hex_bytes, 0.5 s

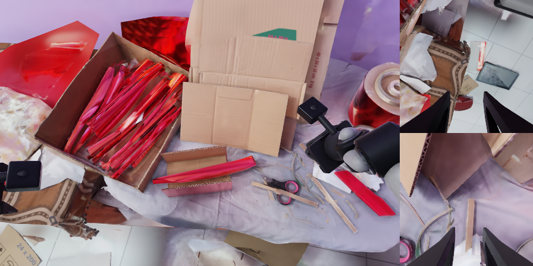R 200 623 244, -20 93 30, 82 -1 57, 29. L -386 463 108, 0 100 0, 16 0 -99, 35. Camera 664, -9 90 43, 99 10 0

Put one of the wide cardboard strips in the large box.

7F57F28597ED80D84AA6C800800800800800800984
